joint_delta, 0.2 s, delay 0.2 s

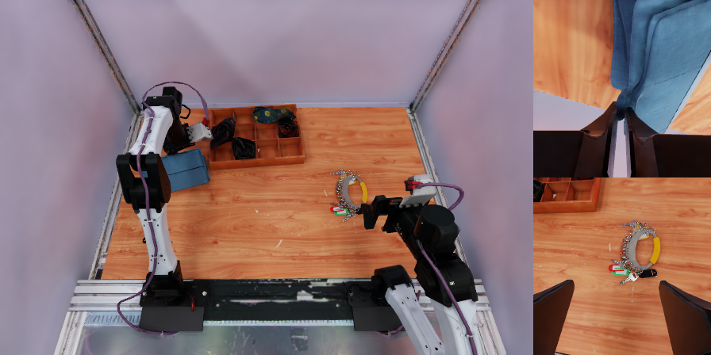R joints 11 19 46 -46 0 7, 178 -265 251, 92 18 -34, 15 -98 -12, 88. L joints 1 126 116 -72 -3 74, 447 356 105, 12 4 -99, -95 -29 -13, 9. Camera -167 25 972, 51 1 -86, 0 -100 -1

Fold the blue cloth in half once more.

L508574588448514523491
